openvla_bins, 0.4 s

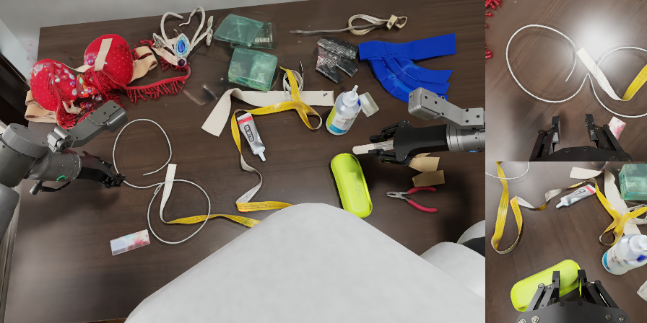R 270 -32 786, -74 9 67, 20 -92 35, 23. L -267 22 796, 24 11 97, 77 59 -26, 35. Camera 874, 0 -37 -93

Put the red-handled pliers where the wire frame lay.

194 179 149 126 140 138 83 55 112 92 130 136 147 126
